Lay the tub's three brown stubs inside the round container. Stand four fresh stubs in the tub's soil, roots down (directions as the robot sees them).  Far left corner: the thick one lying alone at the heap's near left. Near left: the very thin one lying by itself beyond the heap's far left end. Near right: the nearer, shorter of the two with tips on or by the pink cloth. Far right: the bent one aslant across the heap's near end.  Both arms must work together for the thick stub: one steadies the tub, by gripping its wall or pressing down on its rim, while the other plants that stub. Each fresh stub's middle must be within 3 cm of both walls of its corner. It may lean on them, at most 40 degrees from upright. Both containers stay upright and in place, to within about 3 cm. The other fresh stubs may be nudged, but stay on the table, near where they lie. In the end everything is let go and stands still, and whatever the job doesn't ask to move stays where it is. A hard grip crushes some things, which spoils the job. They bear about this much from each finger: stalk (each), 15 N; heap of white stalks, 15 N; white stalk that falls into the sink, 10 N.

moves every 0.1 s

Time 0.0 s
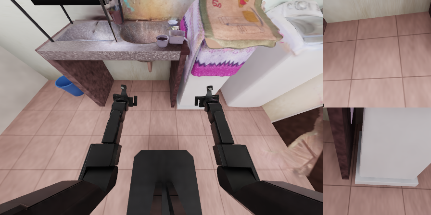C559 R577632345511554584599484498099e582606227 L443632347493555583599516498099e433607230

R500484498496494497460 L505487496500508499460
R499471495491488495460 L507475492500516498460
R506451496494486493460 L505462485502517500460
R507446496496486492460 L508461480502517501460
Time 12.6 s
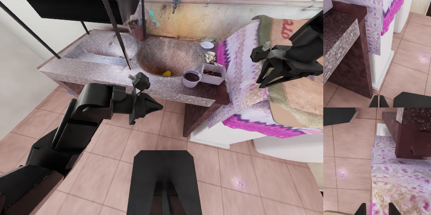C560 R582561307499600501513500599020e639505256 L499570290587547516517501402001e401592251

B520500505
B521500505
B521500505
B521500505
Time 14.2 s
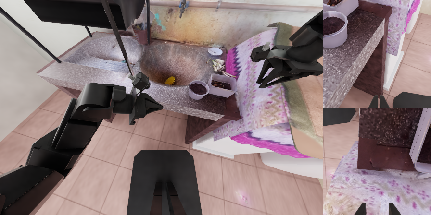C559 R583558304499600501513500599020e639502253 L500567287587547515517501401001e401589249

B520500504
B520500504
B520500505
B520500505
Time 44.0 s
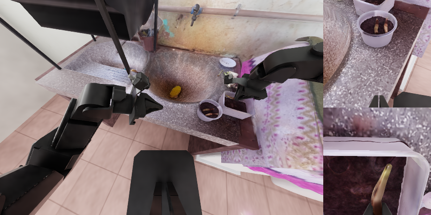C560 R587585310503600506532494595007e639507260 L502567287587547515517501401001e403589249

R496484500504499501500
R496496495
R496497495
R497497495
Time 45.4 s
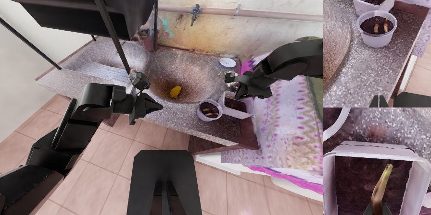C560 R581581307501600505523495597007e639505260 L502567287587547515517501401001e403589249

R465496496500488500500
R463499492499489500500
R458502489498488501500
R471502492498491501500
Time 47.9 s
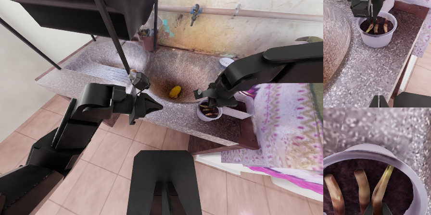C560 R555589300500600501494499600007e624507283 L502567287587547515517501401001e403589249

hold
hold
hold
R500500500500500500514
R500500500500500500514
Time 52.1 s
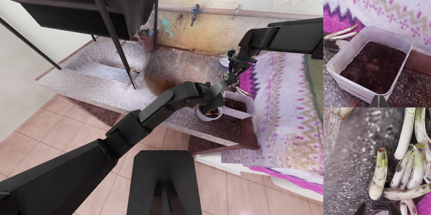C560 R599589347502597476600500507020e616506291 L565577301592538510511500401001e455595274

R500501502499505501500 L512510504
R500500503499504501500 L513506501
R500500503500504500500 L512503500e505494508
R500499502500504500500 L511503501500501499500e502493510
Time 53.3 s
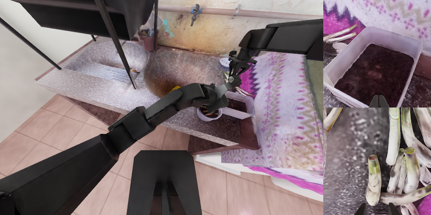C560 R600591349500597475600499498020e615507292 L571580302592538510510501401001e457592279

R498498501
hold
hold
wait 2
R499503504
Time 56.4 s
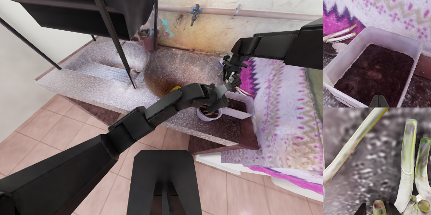C560 R599600353500597475600499499020e609514298 L571581302592538509510501401001e457592279

R499503501
R500500500
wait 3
R500500500500500500487 L502502501
R500500500500500500487 L503504501
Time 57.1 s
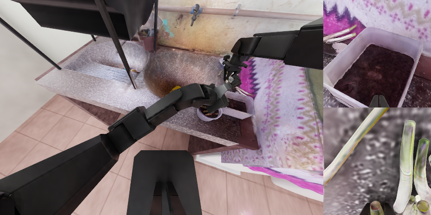C560 R599600354501597475600499499009e609514298 L571581303592538510510500401001e457592279

R499495500500500500495 L504506501
R499490500 L505505501
R499490501 L504503500e498494507
R499488501 L504501499e498493508
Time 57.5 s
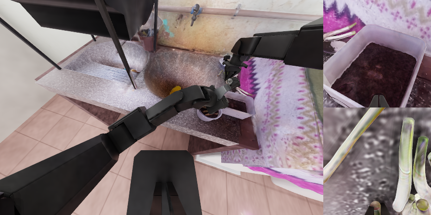C560 R599599353501597474600499499005e609514298 L573583302592537509510499401001e458591279

R498485501
R498483502 L500500502
R499484502 L501501502
R501485501 L501501502
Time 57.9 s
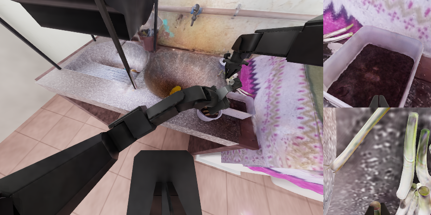C560 R598596354501597474600499499005e609512297 L574583302592537509510500400001e458590280

R502485500 L501502502e497494507
R502487500 L500502502e496493508
R503490500 L498502502
R503492500 L497502504
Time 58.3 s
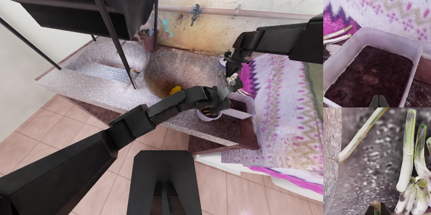C560 R598594354501597474600499500005e609511297 L575583302593537508509500400001e458589282

R503493500 L497501503
R502494501 L497502503
R501497500 L497501503
L498501502
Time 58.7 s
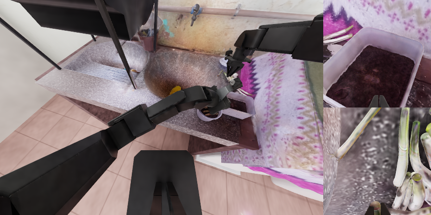C560 R598593354500597475600499499005e610510296 L575583302593537509509500400001e457589282

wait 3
L499502500
L499504500
L499504500
L500503500
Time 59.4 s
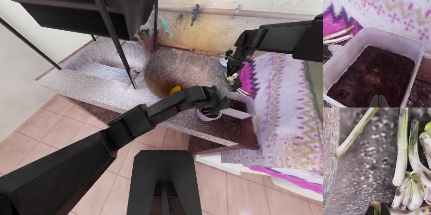C560 R599593354500597475600499499005e611509295 L574583302593536509509500400001e457589282

L500503500
L500504500
L500503500
L500503500
L500502501
L500502501
L500502501
R499494498507496500500 L500502501
R498489497515493500500 L500502500
R495484489517491502500 L500502500
R491485484516490502500
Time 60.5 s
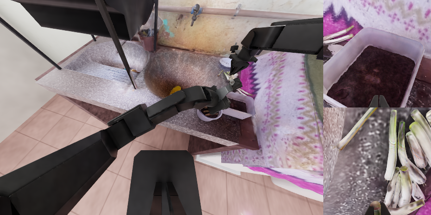C560 R600588353503600497600497507005e619505287 L575583302593536509509500400001e457589282

R485485480515489503500
R482484479516489503500
R483482477516489504500 L500502500
R483482474515489504500e529504461
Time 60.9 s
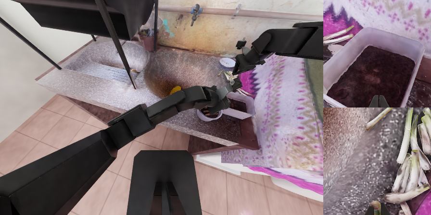C560 R597581346500598522598496520005e631503273 L575583302593536509509500400001e457589282

R484483473516490504500e527507460
R480486471516490507500
R482493466514489505500
R483492468514489505500
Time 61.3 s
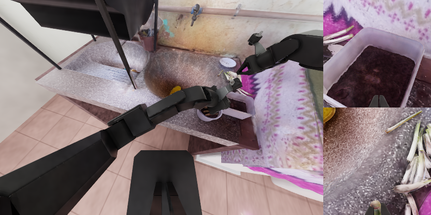C560 R592573338490588547595495531005e640505257 L575583302593536509509500400001e457589282

R483491469514490506500
R483492470514490507500
R484497470513490507500
R486499472513491507500
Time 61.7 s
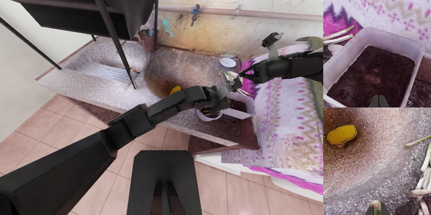C560 R586567329474572565590493543005e645507242 L575583302593536509509500400001e457589282

R487502475512491508500
R489504477512492508500
R495509484505496504500
R495513486504495505500
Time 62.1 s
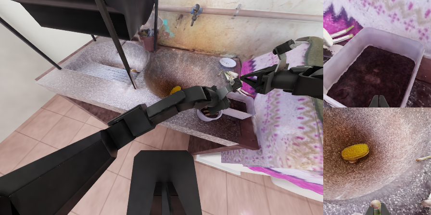C560 R582565323461555574586493551005e647509233 L575583302593536509509500400001e457589282

R491509490510492507500
R501515489503497504500
R504516494500499502500
R501513499502499502500
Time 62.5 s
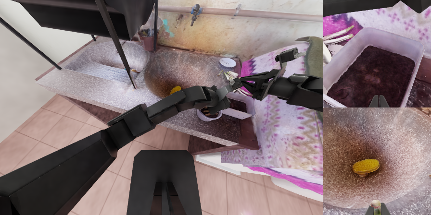C560 R579566319451544575582493557005e647510231 L575583302593536509509500400001e457589282

R503518500501499502500
R503518500501499502500
R504517501501499501500
R502516501500499501500
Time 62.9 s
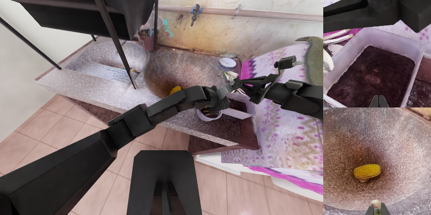C560 R579569319449538577581493558005e647510232 L575583302593536509509500400001e457589282

R502514502
R501511502
R500509502
R500509502
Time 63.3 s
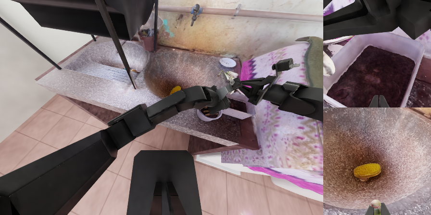C560 R579571319448539576581493558005e647510233 L575583302593536509509500400001e457589282

R500507501
R501504501
R501502501
hold
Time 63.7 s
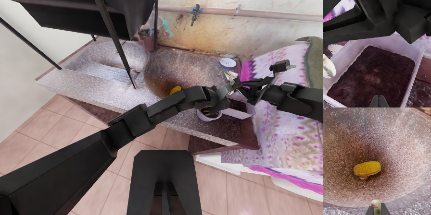C560 R579572319448539576581493558005e647511235 L575583302593536509509500400001e457589282

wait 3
R496504500499500502500
R494508500498500504500
R494509500497500504500
R499508501
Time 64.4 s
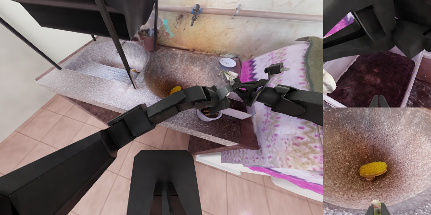C560 R577575319446539575581498559005e646511238 L575583302593536509509500400001e457589282

R501507501
R502508500
R501505500
R501505500
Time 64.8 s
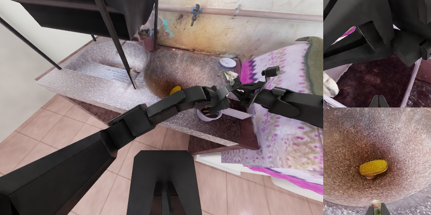C560 R577577319446539575581499559005e646512239 L575583302593536509509500400001e457589282

R501506500
R501506499
R501503500
hold
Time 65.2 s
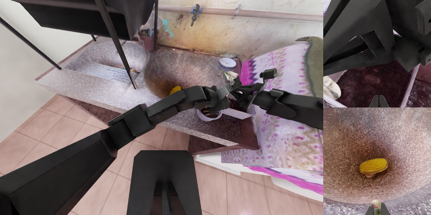C560 R577579319446539575581499559005e646513240 L575583302593536509509500400001e457589282

Re501503497
Re501503496
R502497501
R503496502
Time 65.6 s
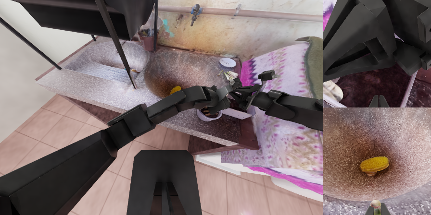C560 R577580319446539574581500559005e646514240 L575583302593536509509500400001e457589282

R502495503
R501497501
hold
hold
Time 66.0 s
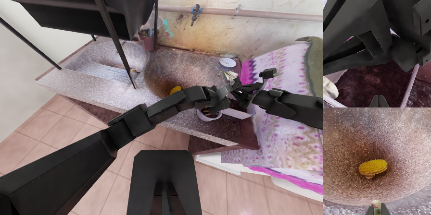C560 R577579320446538575581499559005e646513240 L575583302593536509509500400001e457589282

R501502498
R501502498
hold
hold
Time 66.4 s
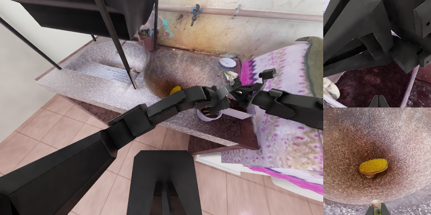C560 R577579319446539575581499559005e646513240 L575583302593536509509500400001e457589282

hold
hold
hold
hold
R500500500500500500516
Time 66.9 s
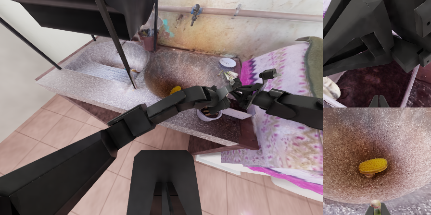C560 R577579319446539575581499558008e646513240 L575583302593536509509500400001e457589282

R500499500500500500516
R500500500500500500510
hold
hold
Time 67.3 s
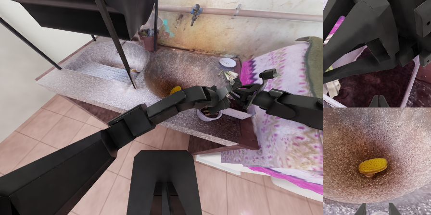C560 R577579319447539575581499558020e646513239 L575583302593536509509500400001e457589282

hold
R504495495
R507490490
R513486502497506497500
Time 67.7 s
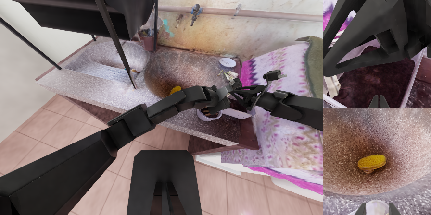C560 R582580317450543575583499556020e647512236 L575583302593536509509500400001e457589283

R511483516494509496500
R501480523494510497500 Le497495505
R497486523493511496500 Le496494506
R488493521491508497500 L498497499
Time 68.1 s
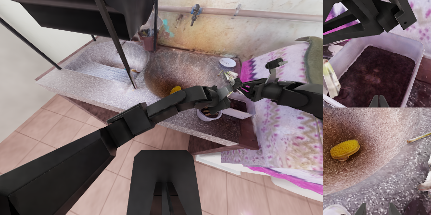C560 R589579324470558576593499537020e646512237 L575583302593537509509501400001e456587284

R488492523491509497500 L498490500
R491492525492509498500 L487481501500502499500
R490493524492507499500 L476472501500505498500
R494494520495506498500 L476472505502503497500
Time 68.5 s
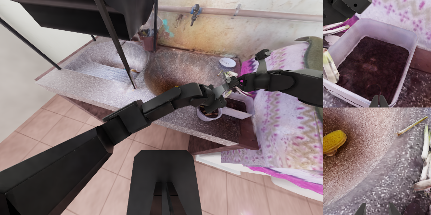C560 R589579331484570569597499523020e644512249 L568583303591541505506498400001e452585286

R499495524496507499500 L475469506504502495500
R501498525492509499500 L473468499502504495500
R501495526495508498500 L475471500503503496500
R499494528495508499509e489503526 L472473504504503496500
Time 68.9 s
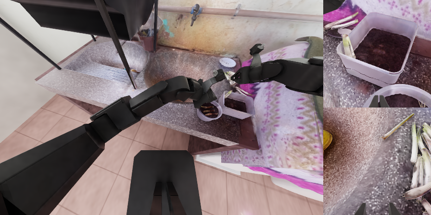C560 R591580338494578562599499510022e640512258 L558579305591541501503498400001e441583287

R502498527491510500509e488504528 L471473498502506495500
R500501525494508501505 L474476501503504495500
R501504525492509500500 L488479502503501496500
R505507526488513500500 L501480496502501496500
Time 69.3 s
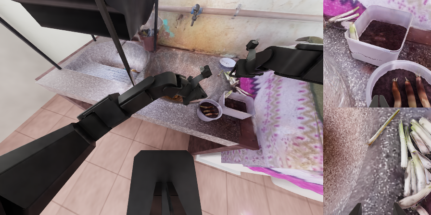C560 R594582346503587550600500495028e636513267 L548578306591541499500498400001e433580287

R503503536489514501500 L505480493503502495500
R503499538490514502500 L505480494503502495500
R507496538491515502500 L504481494502502496500
R507498535490515502500 L505481494502502495500
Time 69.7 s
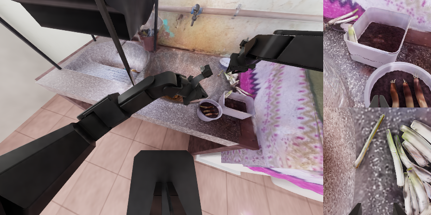C560 R596586356508595531597500476028e627513281 L548576306592540499499499400001e433580287

R506498534490515503500 L504484496502501496500
R505498533490515504500 L503491497
R505498530491516504500 L503494497
R505498527492515504500e471504525 L501497500
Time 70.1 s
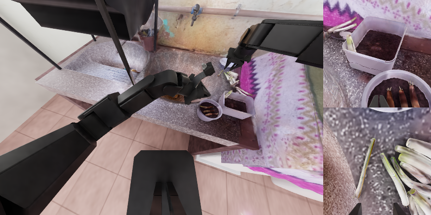C560 R598588365506599513590500456028e616514292 L549573305592538498498500400001e434580287

R503497519495509502500e479503517
R502500516496509503500
R499504511493509504500
R497505512494509504500
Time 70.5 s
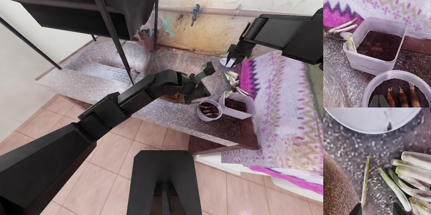C560 R600587370502600504583501445028e609515297 L549573305593538498498500400001e434580287

R496503510497505503500
R498504507496505502500
R498504506494507503500
R496505509495508504500
